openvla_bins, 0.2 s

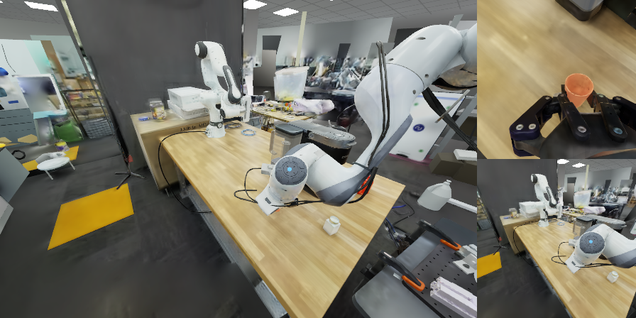R 160 189 650, 12 48 87, 97 11 -20, 37. Camera 545, 0 -86 -50

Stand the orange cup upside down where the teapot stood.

132 141 108 86 117 129 0
